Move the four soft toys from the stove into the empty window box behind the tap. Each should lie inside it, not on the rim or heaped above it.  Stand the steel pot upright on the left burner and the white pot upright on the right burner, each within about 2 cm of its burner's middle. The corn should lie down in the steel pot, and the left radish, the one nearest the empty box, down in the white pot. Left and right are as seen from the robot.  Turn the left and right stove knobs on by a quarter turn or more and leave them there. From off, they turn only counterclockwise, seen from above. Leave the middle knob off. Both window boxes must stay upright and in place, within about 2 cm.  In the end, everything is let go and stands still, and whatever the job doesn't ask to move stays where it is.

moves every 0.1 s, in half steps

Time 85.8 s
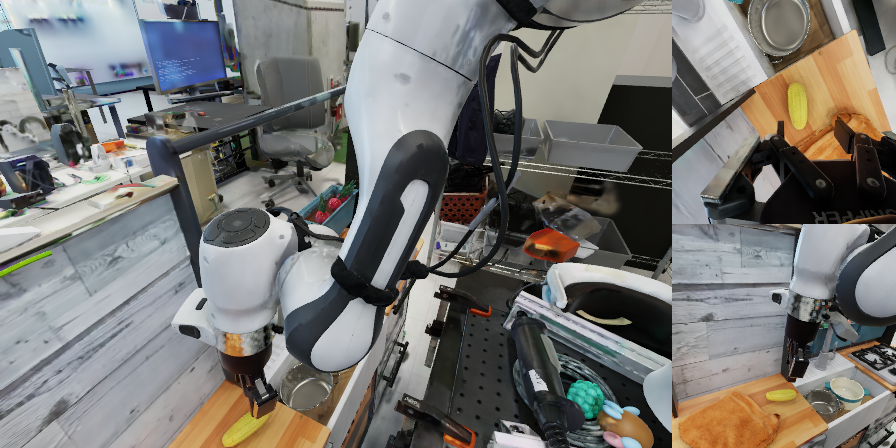C531 R469632328489599508560513421062e555485327

R473516500506472506500
R478514503504486505500
R478514503502494506500
R480514502502496506500
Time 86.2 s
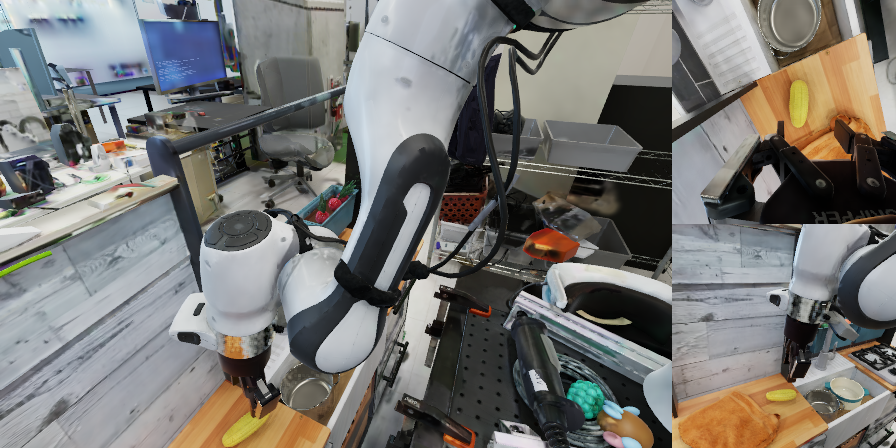C531 R468632327487599508566515426062e555486327

R480514502
R484514503
R488510502
R492506502
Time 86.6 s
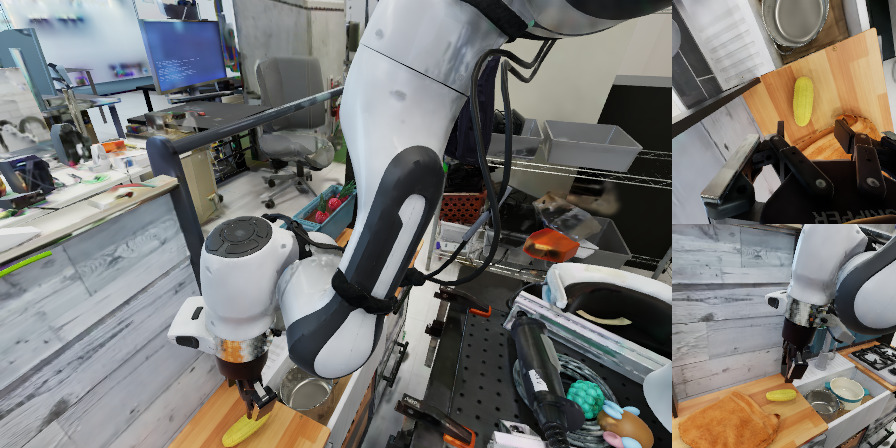C531 R466634328485599509567516427062e554487326

R496500501
hold
R503496501
R503496501
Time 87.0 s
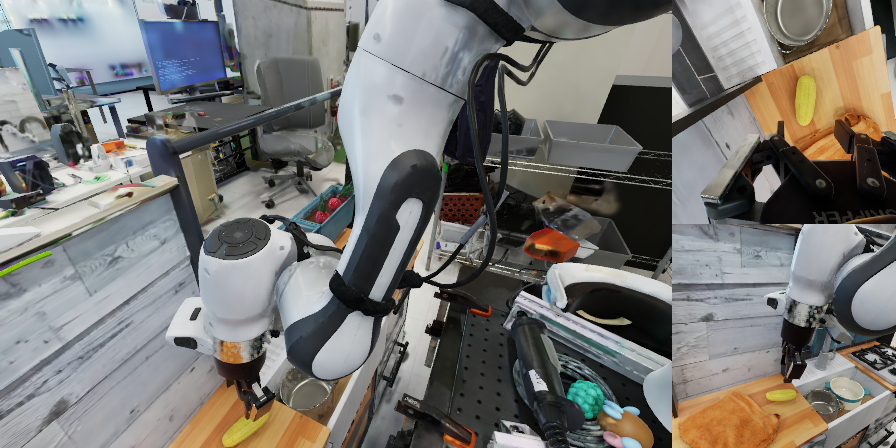C531 R466634328485598509567517427062e553488326

R504498501
R504498499
R504498499
R504498499
R504498499
R504498499
R504498499
R504498499
R504498499
R504498499
R504498499
R504498499
R504514499
R504530499
R501558497
R497582499
R489594499
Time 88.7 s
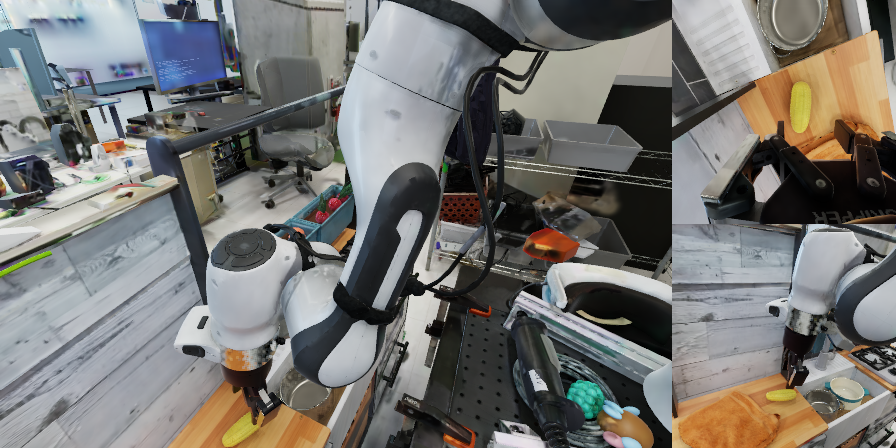C531 R468640328487599509567515427062e552491326

R479598501
R470590504
R466580505
R466568505
